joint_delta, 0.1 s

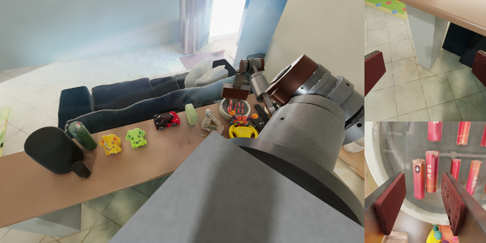R joints 107 -44 -61 -53 26 92 14, 318 -845 74, 1 -3 -100, -86 -51 1, 33. L joints -80 -89 102 -102 15 46 -18, 546 424 75, 74 1 -68, 1 -100 0, 84. Torso joints 364. Base. Head -49 52. Camera 41 -49 882, 41 -47 -78, -75 -66 0

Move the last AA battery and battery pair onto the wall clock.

R394497549332520496559541 B500500502 E501500
